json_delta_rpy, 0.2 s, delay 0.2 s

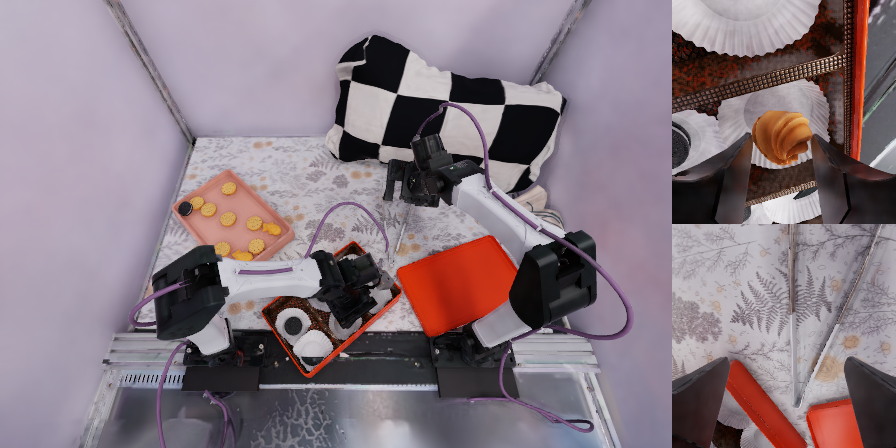R 364 -148 164, 56 21 -80, 0 -97 -25, 89. L 79 3 49, -5 -31 -95, -85 -48 20, 42. Camera -122 12 857, 51 2 -86, 1 -100 -2

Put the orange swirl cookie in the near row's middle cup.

{"left": {"position": {"x": -0.6, "y": 1.4, "z": -2.4}, "rotation": {"roll": 0.5, "pitch": 0.3, "yaw": 0.0}, "grip": 0.36}}
